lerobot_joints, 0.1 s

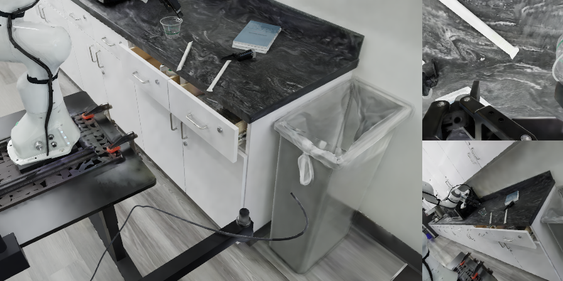R joints 47 21 -21 -117 -23 153 49, 621 264 149, 44 -12 -89, 7 99 -10, 85. Camera -127 -1060 762, 43 63 -65, 82 -57 0
{"j1.pos": 46.8, "j2.pos": 20.7, "j3.pos": -21.5, "j4.pos": -116.9, "j5.pos": -23.1, "j6.pos": 152.7, "j7.pos": 48.6, "grip.pos": 98}

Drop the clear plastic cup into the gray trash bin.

{"j1.pos": 45.7, "j2.pos": 23.3, "j3.pos": -18.5, "j4.pos": -112.6, "j5.pos": -9.2, "j6.pos": 150.2, "j7.pos": 59.4, "grip.pos": 63}
